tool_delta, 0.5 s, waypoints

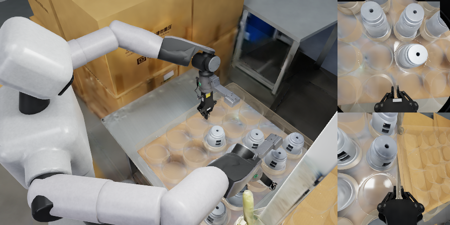R 351 912 408, 56 83 2, 58 -37 -72, 13. L 162 918 728, 9 98 -19, -78 -5 -62, 7. Camera 1045, 0 78 63, 100 0 0

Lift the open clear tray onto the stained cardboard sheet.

R498498505500500500487 L497500509500499500493
